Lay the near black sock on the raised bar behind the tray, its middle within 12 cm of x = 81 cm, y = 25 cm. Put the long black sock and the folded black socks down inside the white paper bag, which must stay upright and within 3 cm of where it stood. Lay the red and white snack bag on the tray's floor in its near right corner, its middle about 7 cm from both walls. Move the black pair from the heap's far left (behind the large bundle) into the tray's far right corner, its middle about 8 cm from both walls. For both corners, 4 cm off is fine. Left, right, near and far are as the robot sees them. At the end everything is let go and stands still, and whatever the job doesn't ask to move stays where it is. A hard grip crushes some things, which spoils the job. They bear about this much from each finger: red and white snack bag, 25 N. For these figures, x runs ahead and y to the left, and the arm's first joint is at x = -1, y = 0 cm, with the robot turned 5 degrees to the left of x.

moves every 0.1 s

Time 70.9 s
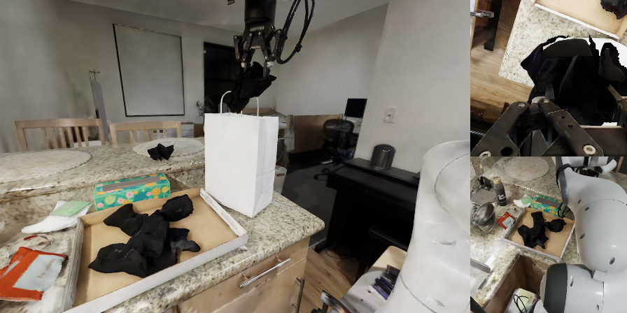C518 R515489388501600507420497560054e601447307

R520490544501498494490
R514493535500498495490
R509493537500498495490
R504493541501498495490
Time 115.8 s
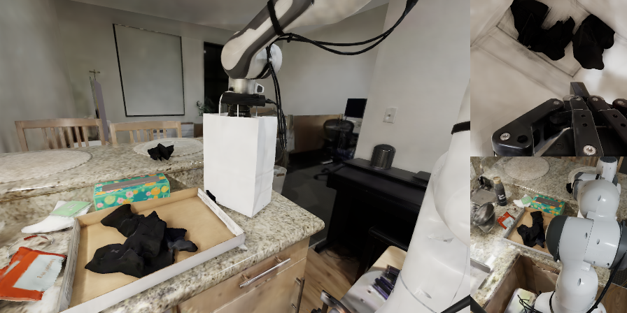C518 R505543428498599511400498503001e575449326

R503514499502502497500
R503512499502502497500
R502511499502502497500
R502511499502501498500
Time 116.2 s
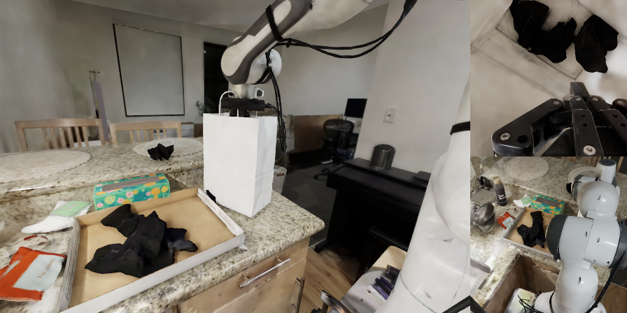C518 R505546428499599511400498503001e575449327

R502511499502501498500
R502512499502501497500
R502510499502501497500
R502507499502501497535
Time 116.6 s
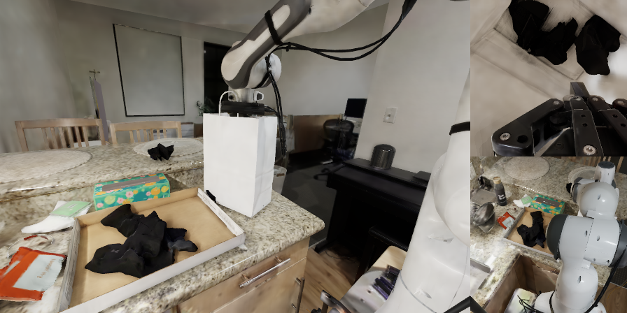C518 R505549428499599511400498503002e574449327

R502504499502501498535
R502503499501501498532
R502502499501501498523
R502502499501501498513
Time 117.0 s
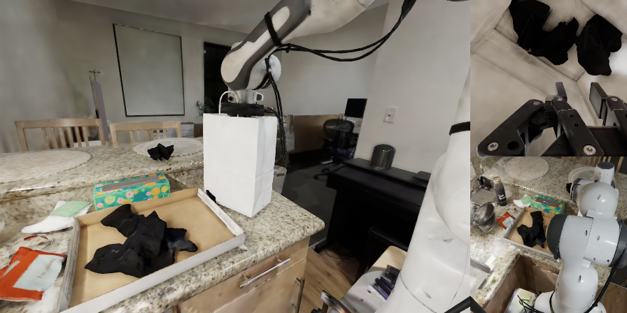C518 R505550427500599512400499504034e574449327

R502501499
hold
hold
hold
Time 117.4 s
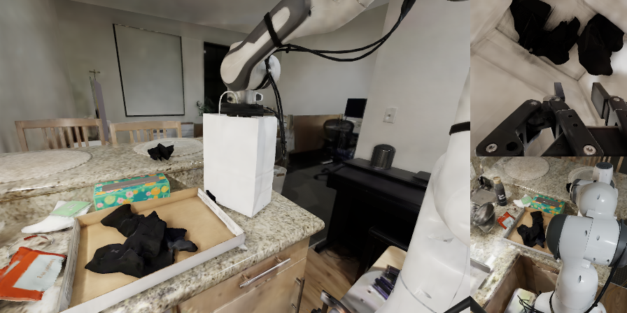C518 R505550427501599513400500504035e574449327

hold
hold
hold
hold
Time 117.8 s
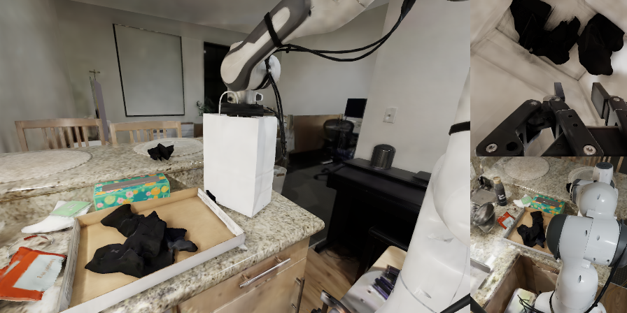C518 R505550428501599513400500504035e574449327

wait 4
R498485498497499500500
R496470496494498500500
R493450494492498500500
R489434494490498501500
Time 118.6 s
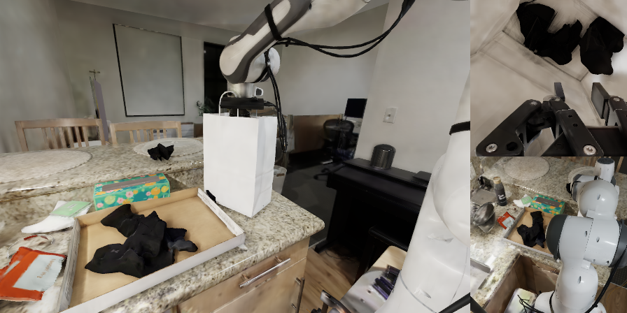C518 R506546427503599510400502505035e574449327

R489422493490496503500
R490418493491495503500
R493417494493493503500
R494418494495491503500
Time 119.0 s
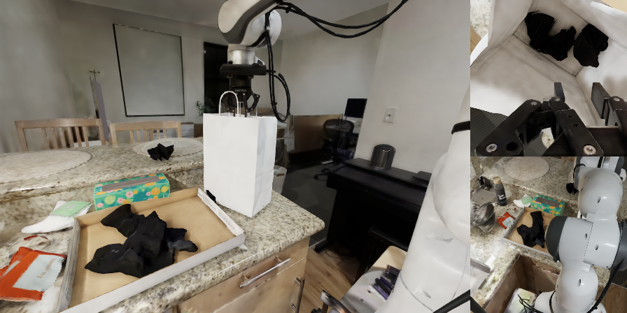C518 R506521425503600504400503503035e576449326

R494421492496490503500
R494423490496490503500
R490437479496490503500
R486449470497489503500
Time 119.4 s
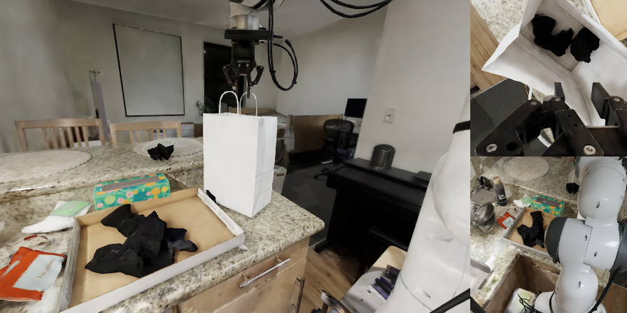C518 R507500422503600503400503497035e577448324

R481469459497489503500
R479484452497490502500
R479494450497490502500
R482501448497492502500
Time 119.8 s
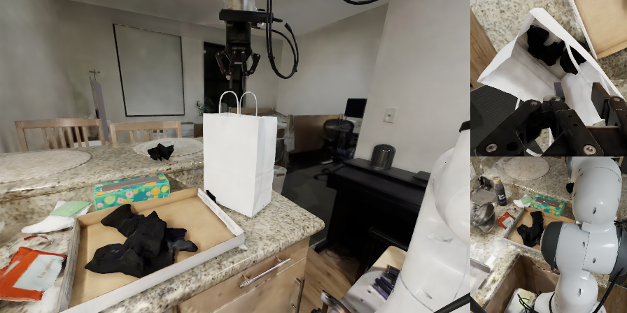C518 R502495410502600503401503489035e579447320

R484504446497493502500
R485504445497494502500
R488502458498495503500
R488503459498495503500
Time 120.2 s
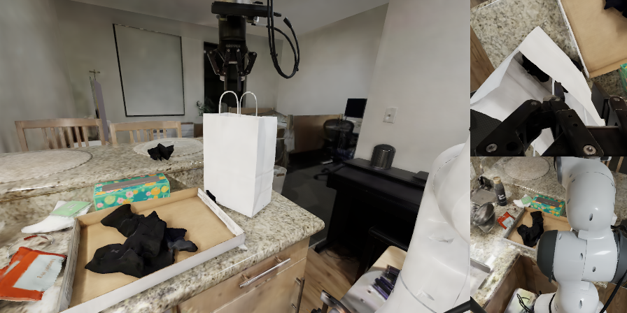C518 R498496397504600502401504484035e583446315

R487505458499495504500
R484507454499495504500
R482513451499494504500
R483518451498494504500
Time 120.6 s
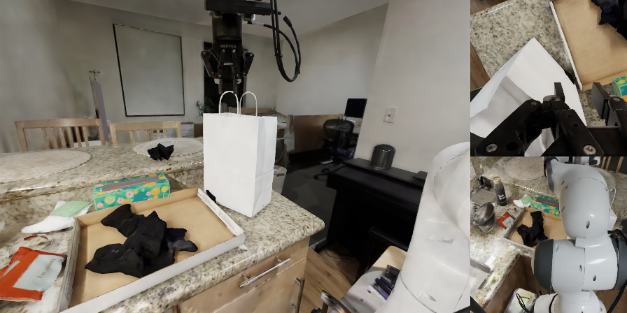C518 R496499387504600502402504480035e586446311

R485518457498494504500
R487524462498494504500
R488529465497494505500
R489529469497494505500
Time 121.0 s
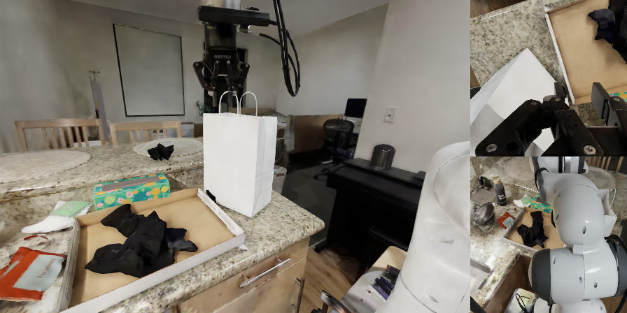C518 R493508376504600503404505473035e590446307

R491533473497494505500
R492536477497494505500
R492539478497494505500
R493541480497493504500
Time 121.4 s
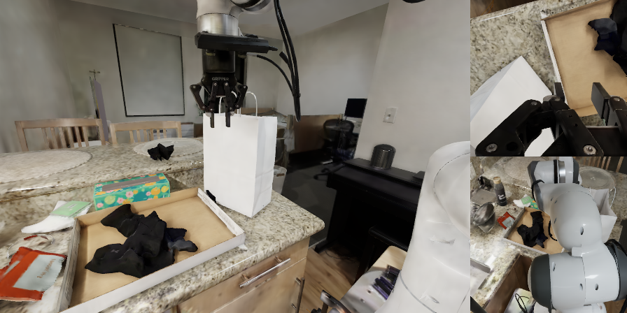C518 R492519371504600503405505470035e591446305

R493542481497492504500
R493542482497492504500
R493528485497493505500e501500495
R492528486497493505500e499500496
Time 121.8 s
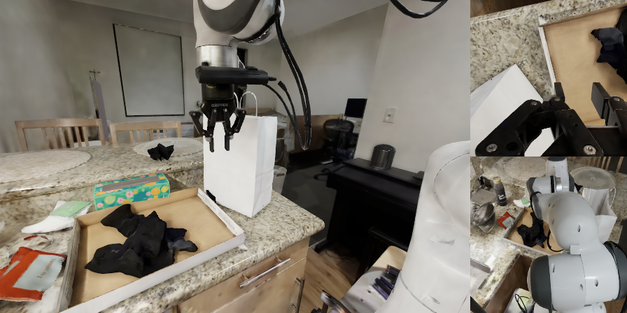C518 R492535367504600503406505465035e591446305

R492530487497492505500
R492536487497492504500
R493528490497494504500
R492530490497494504500
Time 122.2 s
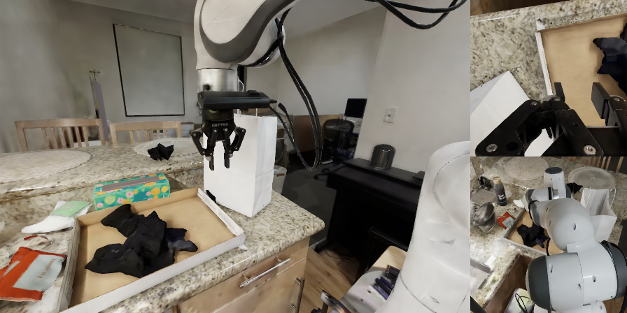C518 R492546364503600503408504461035e591446305

R490532491497493504500
R489538490496492504500
R489530491496493503500
R489532491496494503500
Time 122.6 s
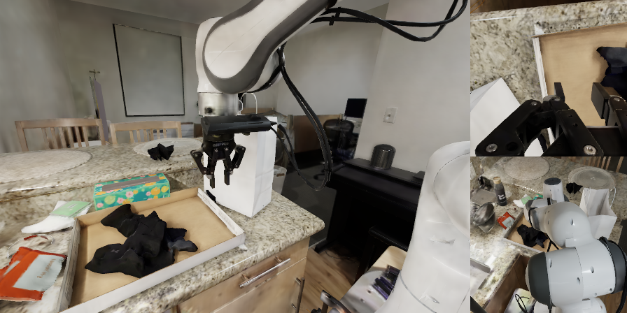C518 R492557362503600503410504456035e588446306

R489534491497494503500
R489539490497494503500
R489530491497495503500
R490532492497496503500
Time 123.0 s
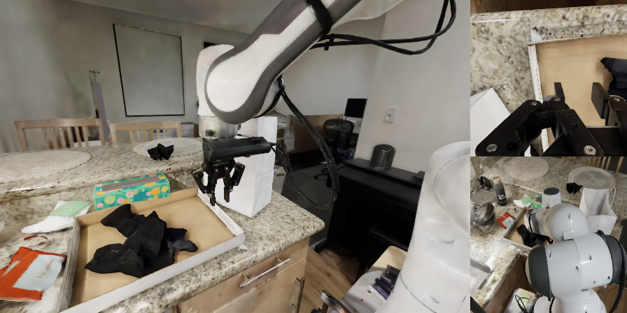C518 R493568360503600503411504454035e584446309

R490534493497496503500
R491540493497495503500
R491531494497496503500
R491533494498496502500
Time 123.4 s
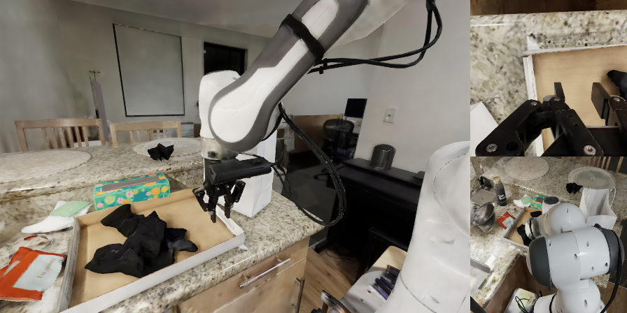C518 R493580359502600502412503452035e579447312

R490535494498496502500
R491539494498495502500
R491539497498496502500
R490536500499496502500
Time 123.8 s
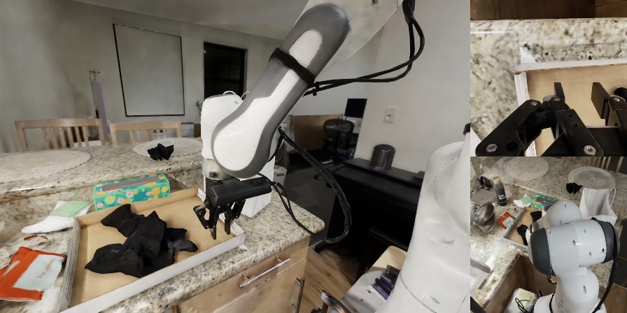C518 R494591357501600501413502450035e572448316

R492525497499497502500
R495515493500497501500
R498506490
R499500488
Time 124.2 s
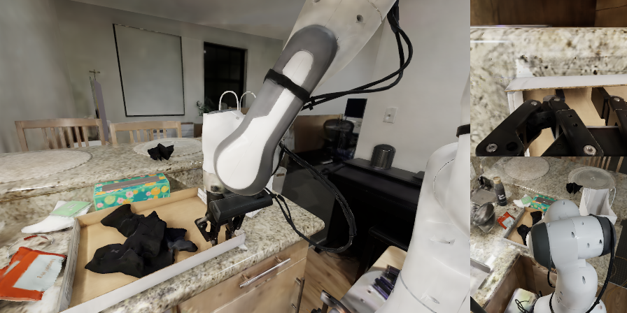C518 R495597354502600500414502449035e568449319

R499497488
R500495489
R500493490
R500492491
